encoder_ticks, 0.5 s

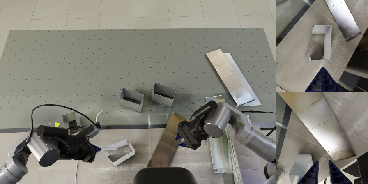R joints -60 -71 45 -113 -98 76 22, 330 -142 154, 0 32 -95, -85 -50 -17, 19. L joints -2 92 13 -132 111 64 101, 285 196 224, 17 -55 -82, -80 -57 21, 0. Camera 62 36 1174, 46 0 -89, -1 -100 0
1361,1237,2564,760,932,2918,2293,19,2024,3089,2197,541,3315,2779,3192,0

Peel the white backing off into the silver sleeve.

1360,1236,2566,761,930,2916,2293,20,1938,3097,2038,532,3259,2711,3174,0
